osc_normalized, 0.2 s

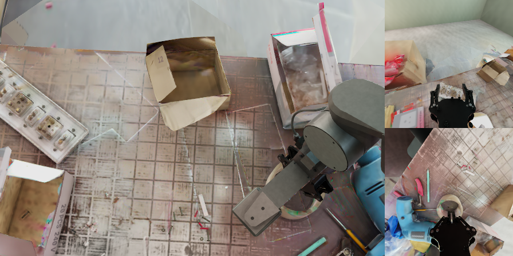R 356 -167 79, -4 4 -100, 72 69 0, 4. L 471 333 212, 80 -23 -56, -26 -96 2, 70. Camera 149 -22 949, 31 3 -95, 9 -100 0

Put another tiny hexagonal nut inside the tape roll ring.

[0.002, -0.011, -0.078, 0.011, 0.012, 0.028, 1.00, 0.000, 0.000, 0.000, 0.000, 0.000, 0.000, -1.00]
